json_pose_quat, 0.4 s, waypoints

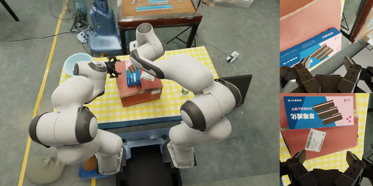R 500 -41 354, 20 -5 -98, 98 -4 21, 85. L 498 136 309, 47 -64 -61, 80 1 60, 73. Camera -194 36 1192, 48 -2 -88, -8 -100 -1
{"right": {"position": [0.500, -0.041, 0.354], "rotation": [0.088, 0.719, 0.687, 0.057], "gripper": 0.085}, "left": {"position": [0.498, 0.136, 0.309], "rotation": [0.440, 0.703, 0.559, -0.018], "gripper": 0.073}}

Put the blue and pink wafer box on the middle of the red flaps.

{"right": {"position": [0.490, -0.053, 0.354], "rotation": [0.091, 0.722, 0.684, 0.051]}, "left": {"position": [0.503, 0.148, 0.322], "rotation": [0.440, 0.699, 0.563, -0.009], "gripper": 0.085}}
